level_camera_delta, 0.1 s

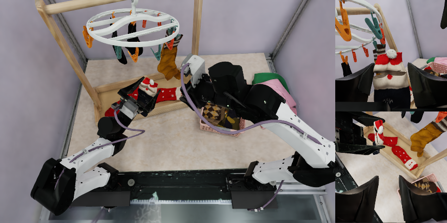R 37 559 378, -69 44 57, 60 -10 80, 44. L -90 604 439, 62 -52 59, 78 32 -54, 71. Camera 955, -4 88 48, 100 4 0

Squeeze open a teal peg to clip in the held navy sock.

R479468529522514527504 L473505514483508476490
